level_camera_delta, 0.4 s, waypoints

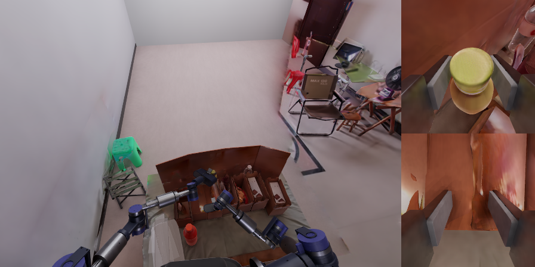R 69 1309 506, -3 94 35, 98 -4 19, 37. L 73 1231 743, 50 58 64, 79 0 -61, 37. Camera 1464, -1 73 69, 100 2 0

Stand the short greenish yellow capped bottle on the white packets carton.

R500500500500500500499 L489386490500506500463
